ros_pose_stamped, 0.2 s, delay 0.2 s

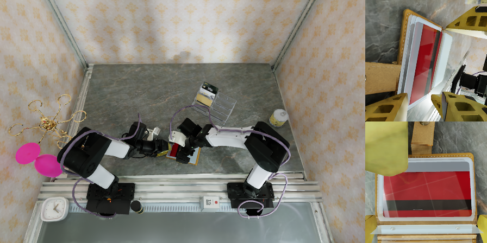R 192 -3 22, 11 40 -91, 96 -27 0, 92. L 183 59 31, 6 -86 -50, 5 -50 86, 27. Camera -189 15 960, 49 -2 -87, -1 -100 2
right_pose: {position: {x: 0.1925, y: -0.0031, z: 0.0215}, orientation: {x: -0.780, y: -0.590, z: -0.167, w: 0.128}}
right_gripper: {position: 0.0922}
left_pose: {position: {x: 0.1831, y: 0.0587, z: 0.0313}, orientation: {x: 0.866, y: 0.035, z: 0.014, w: 0.499}}
left_gripper: {position: 0.0270}

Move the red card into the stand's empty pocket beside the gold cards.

right_pose: {position: {x: 0.1932, y: 0.0008, z: 0.0249}, orientation: {x: -0.777, y: -0.591, z: -0.174, w: 0.133}}
right_gripper: {position: 0.0928}
left_pose: {position: {x: 0.1811, y: 0.0617, z: 0.0236}, orientation: {x: 0.873, y: 0.045, z: 0.006, w: 0.486}}
left_gripper: {position: 0.0280}
